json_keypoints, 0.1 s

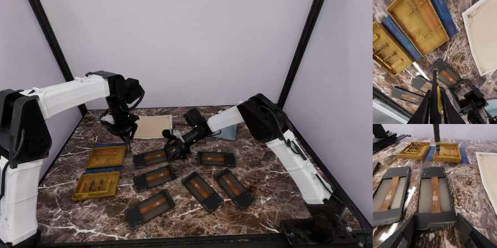R 377 30 13, -14 85 -51, 99 16 -1, 73. L 349 175 133, 4 1 -100, 84 -54 3, 15. Camera -183 1 622, 77 -7 -63, -10 -99 -1
{"right": {"points": [393.4, -72.1, 73.6, 330.6, 22.7, 13.1, 422.8, 37.3, 12.3]}, "left": {"points": [344.9, 174.2, 253.1, 364.2, 165.8, 133.7, 334.8, 184.8, 132.8]}}

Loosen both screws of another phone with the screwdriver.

{"right": {"points": [393.5, -72.1, 73.5, 336.5, 23.7, 13.1, 417.0, 36.4, 12.4]}, "left": {"points": [341.2, 172.7, 248.8, 355.2, 170.4, 129.3, 340.4, 183.9, 128.9]}}
